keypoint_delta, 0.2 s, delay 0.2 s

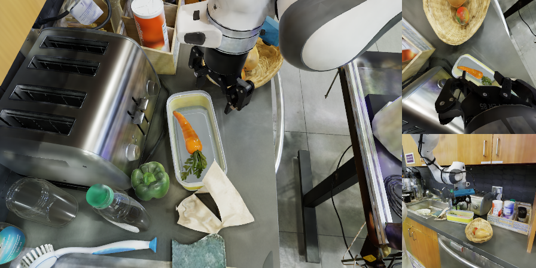R 26 474 333, -13 99 -2, 68 7 -73, 83. Camera 609, 0 89 46, 100 0 0

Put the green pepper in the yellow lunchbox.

R434483398527507502447485465
